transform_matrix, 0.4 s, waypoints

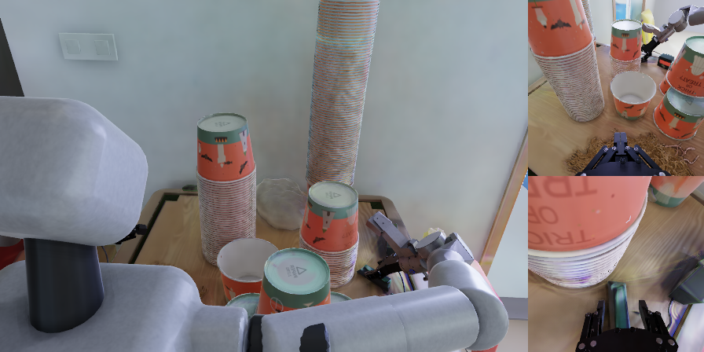R 548 -501 41, 58 33 -75, 65 -74 18, 50. L 400 81 264, 43 -80 -41, -88 -47 0, 0. Camera -281 -222 810, 86 4 -50, 5 -100 1
right matrix: 0.493 0.651 0.577 0.548 0.592 -0.737 0.326 -0.501 0.637 0.181 -0.749 0.041; gripper: 0.050
left matrix: 0.190 -0.880 0.434 0.400 -0.362 -0.474 -0.803 0.081 0.913 -0.005 -0.408 0.264; gripper: 0.000

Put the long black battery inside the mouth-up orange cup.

right matrix: 0.494 0.653 0.574 0.559 0.592 -0.736 0.327 -0.494 0.636 0.178 -0.750 0.024; gripper: 0.052
left matrix: 0.190 -0.881 0.434 0.400 -0.362 -0.474 -0.803 0.081 0.913 -0.005 -0.409 0.264
